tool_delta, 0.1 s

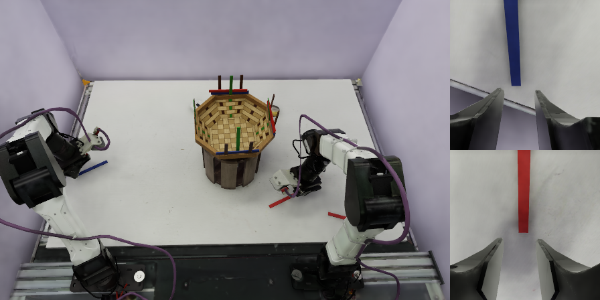R 250 891 432, -28 95 -16, -45 1 89, 32. L -495 894 500, 19 98 9, 51 -2 -86, 31. Camera 927, 1 84 55, 100 -1 0

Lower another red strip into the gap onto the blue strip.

R498504504499500500501 L500499501500500499501
